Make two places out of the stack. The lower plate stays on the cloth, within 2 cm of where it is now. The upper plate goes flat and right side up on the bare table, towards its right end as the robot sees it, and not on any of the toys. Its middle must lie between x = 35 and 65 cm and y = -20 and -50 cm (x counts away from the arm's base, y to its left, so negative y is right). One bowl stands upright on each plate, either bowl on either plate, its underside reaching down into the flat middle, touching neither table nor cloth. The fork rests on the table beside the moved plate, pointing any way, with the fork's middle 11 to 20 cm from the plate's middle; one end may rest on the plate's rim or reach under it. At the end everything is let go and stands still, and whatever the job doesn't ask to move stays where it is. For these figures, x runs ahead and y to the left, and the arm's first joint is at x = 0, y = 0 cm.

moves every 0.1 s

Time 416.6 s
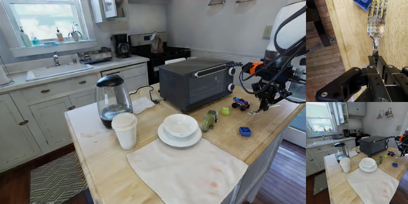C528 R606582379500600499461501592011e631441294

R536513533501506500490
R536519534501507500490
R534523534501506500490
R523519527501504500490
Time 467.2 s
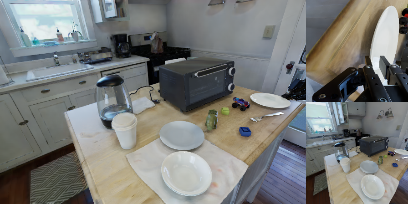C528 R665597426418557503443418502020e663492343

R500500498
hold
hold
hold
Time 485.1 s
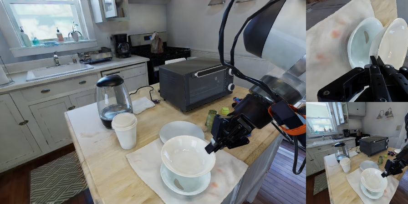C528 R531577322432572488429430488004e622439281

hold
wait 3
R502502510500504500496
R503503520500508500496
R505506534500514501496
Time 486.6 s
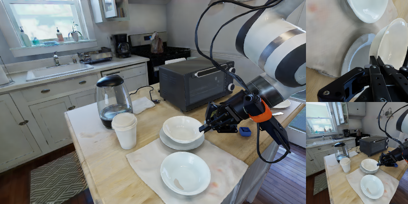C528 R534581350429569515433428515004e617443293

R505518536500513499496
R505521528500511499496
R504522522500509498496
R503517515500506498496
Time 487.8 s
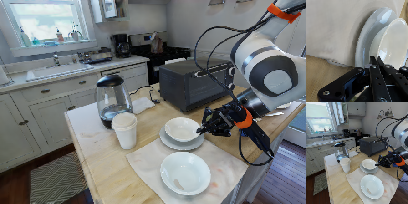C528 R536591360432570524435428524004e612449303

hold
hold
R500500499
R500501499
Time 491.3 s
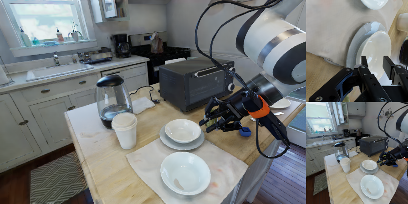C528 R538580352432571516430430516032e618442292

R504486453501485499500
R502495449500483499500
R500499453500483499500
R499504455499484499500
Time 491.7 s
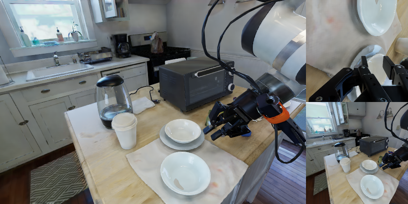C528 R538580340432573505427432504032e620440286

R499506461499485500500
R499507466499487500500
R499507471500489500500
R499506476500491500500
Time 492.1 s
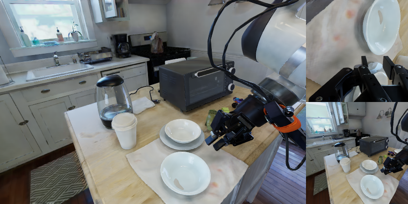C528 R537582332433574497426433496032e620440286

R499507479500492501500
R499507482500492501500
R500508484500493501500
R500508485500493501500
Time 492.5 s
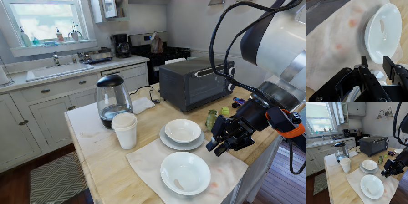C528 R537584328434575493425434493032e619440286

R500508485501493501500
R500507485501493501500
R500506487501494501500
R500504490501495501500
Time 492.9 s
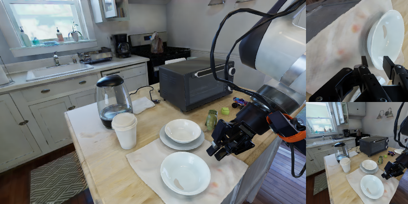C528 R537586326435575491425434491032e618441287

R500502492501496502500
R500501493501496502500
R500500494501497502500
R500500494501497502500
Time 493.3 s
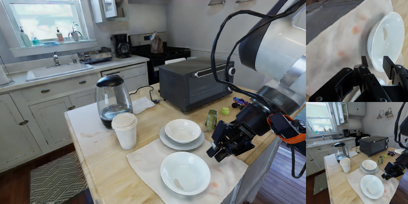C528 R537586325435575490426434489032e618441287

R500500495
R501500497
hold
hold
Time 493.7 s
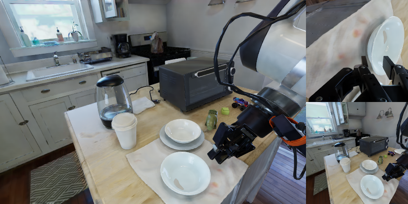C528 R537586324434575488427433487032e618441287

hold
R500499502
R500499502
R500499501
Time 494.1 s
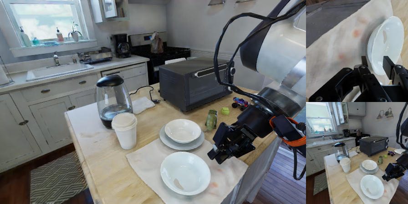C528 R537586324434574489427433487032e618441287

hold
hold
R496503500
R493507500
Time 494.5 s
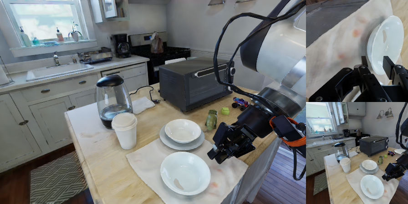C528 R537586324434574489427433487032e617441288

R486513498
R480520497
R478523497
R478524498
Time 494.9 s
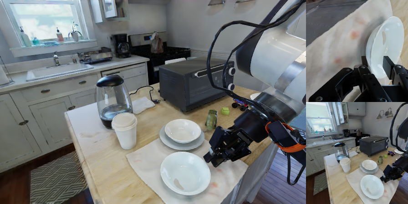C528 R533589323432573489428432488032e615443290

R483521499
R487517501
R491513502
R493509502500500497500
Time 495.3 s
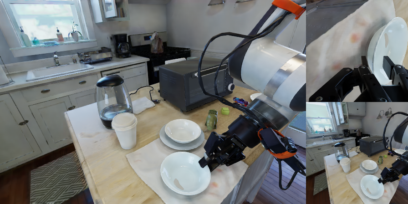C528 R530593323432573488428431488032e611445294

R495507502500500497500
R496506501501500497500
R497505501501500497500
R497506501501500497500
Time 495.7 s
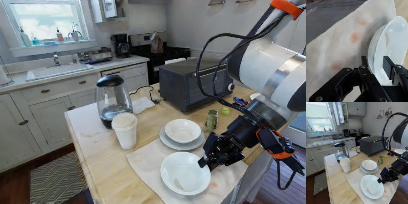C528 R530593323433573489428432488032e611445294

R496505500500500497468
R497504500500500498468
R498503500499500499472
R499501500499501500482
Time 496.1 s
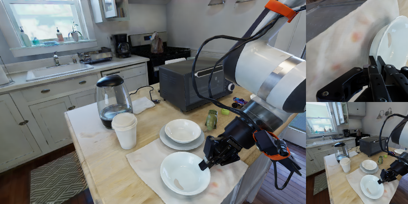C528 R529594323434574489427433487006e609446295

R500499500499501500492
R500498500499501500495
hold
hold
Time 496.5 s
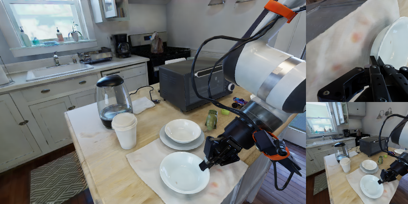C528 R529594323434574489427433488004e609446295

hold
hold
hold
hold
R501492500
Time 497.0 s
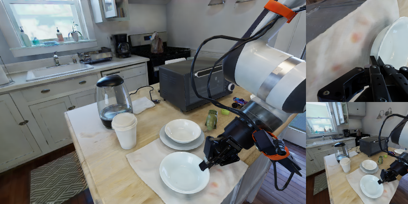C528 R529594323434575489426433488004e609446295

R501485500
R501471500
R501458500
R503454499
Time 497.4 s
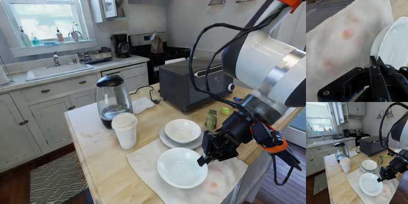C528 R527589324435575488426434489004e612444292

R506454497
R509467495
R510480494
R510491493
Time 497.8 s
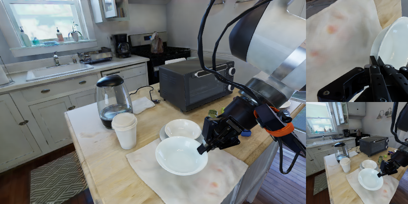C528 R527580324434574490426433489004e617441285

R509497494
R506499495
R502498497
R499497498
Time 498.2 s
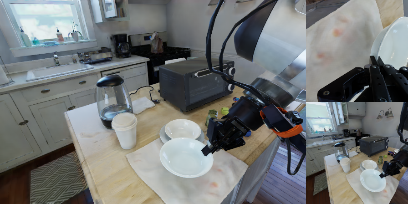C528 R530580323435575489426434488004e619440283

R498497499
R498498500
hold
hold
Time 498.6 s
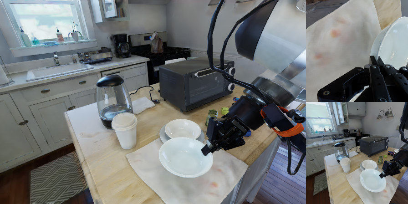C528 R529579323434574489427433488004e619440283

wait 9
R507494506
R515488512
R526484520500501500496
R534481525
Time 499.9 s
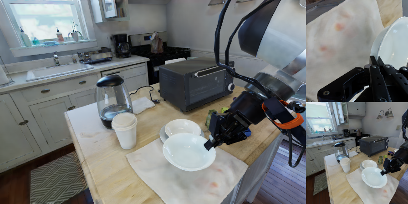C528 R533577327435575488426434488004e622439282

R537481524501503501496
R539485524501503501496
R539490523
R540493524500502500496
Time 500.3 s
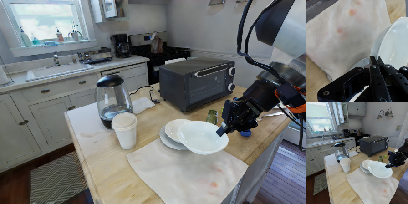C528 R545574336434575490426433489004e627438279

R529495518
R528496519
R529497520500502501496
R534497524
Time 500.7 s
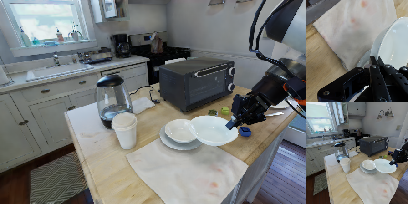C528 R554574342434575491426434491004e630437280

R527497520
R529497521
R529497523501501500496
R533497527
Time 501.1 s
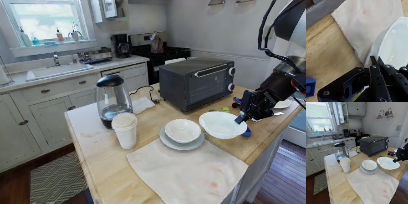C528 R564574349434575492425434493004e632437281

R525496523
R525496526
R527496528502501501496
R531497532
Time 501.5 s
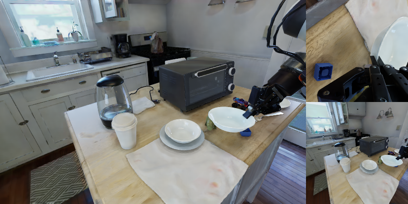C528 R574573355434575493425434494004e634437282

R524499527
R526500529
R527502531501500501496
R532503535
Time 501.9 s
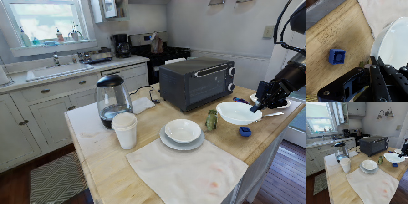C528 R583572361434575494425434496004e636438284

R525504530
R526504531
R528504532502499501496
R532504535
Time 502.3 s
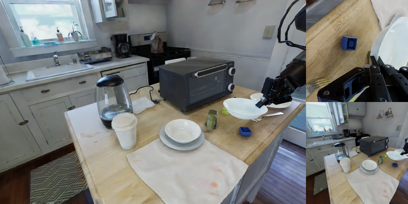C528 R592572368433574495426433497004e637439288

R525504530
R527504532502499500496
R529504533
R533504536502499500496
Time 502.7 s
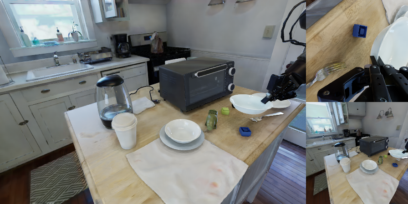C528 R601572375434575496425433498004e637440293

R526504531
R527504532
R529505533502499500496
R533504537
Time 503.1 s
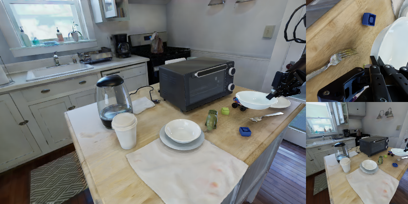C528 R610572382433575497425433500004e638442298

R526504531
R527505532502499501496
R529505534
R533505537
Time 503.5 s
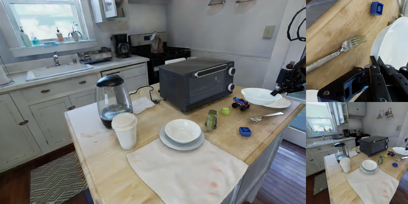C528 R619572389433574498426433501004e640444303

R527505532502498500496
R528505533
R529505534502499500496
R533505538
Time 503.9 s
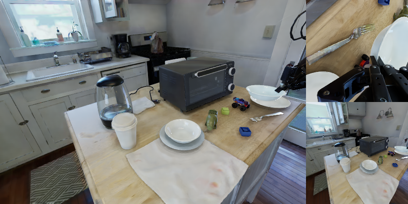C528 R628572396433574499426433502004e641447309

R526505532
R528506533502498500496
R529506535502498500496
R533506538502498500496
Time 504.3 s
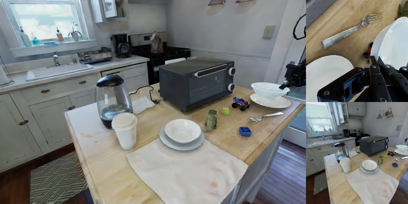C528 R638572403433574500426433504004e643451315

R525506533502498500496
R526511533502498500496
R527515534502498500496
R531518537502498500496
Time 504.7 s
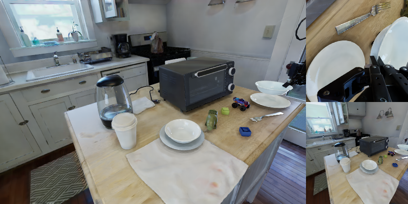C528 R647573410433574501426433505004e646456321

R533524539503498500496
R532529539503498500496
R530532539503498501496
R518526533503498501496
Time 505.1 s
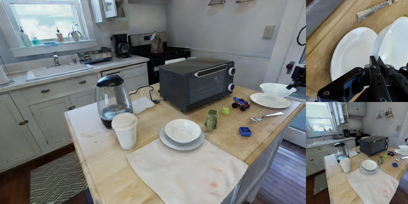C528 R658580416434576501425435506004e650464329

R512526531503498502496
R507525530504498502496
R505524529505498502496
R503521526505498503496
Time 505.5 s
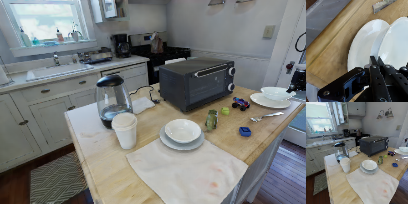C528 R663586420435576500424435507004e652471334

R499519523505499503496
R496517520505499503496
R493515518505499503496
R492512518505498503496
